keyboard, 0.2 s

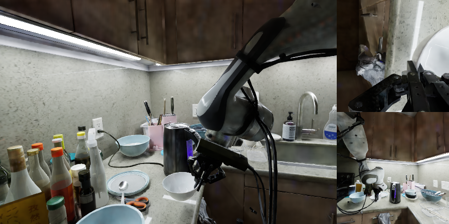R 85 328 503, -37 93 6, -90 -38 21, 5. Camera 419, -1 15 99, 100 4 0

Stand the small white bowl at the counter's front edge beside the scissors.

> a2 f17 w1 x5
